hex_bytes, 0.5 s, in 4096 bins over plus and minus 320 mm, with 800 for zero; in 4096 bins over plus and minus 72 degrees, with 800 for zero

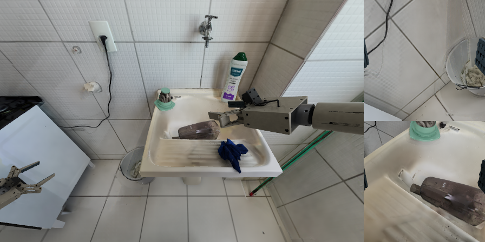R 113 235 289, -52 50 69, 80 -1 60, 76. L -585 525 238, 26 40 88, 77 47 -44, 76. Base. Camera 445, 0 70 71, 100 0 0

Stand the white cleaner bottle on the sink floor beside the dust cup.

80080080080080080000088D6AF7E782978A7AE000800800800
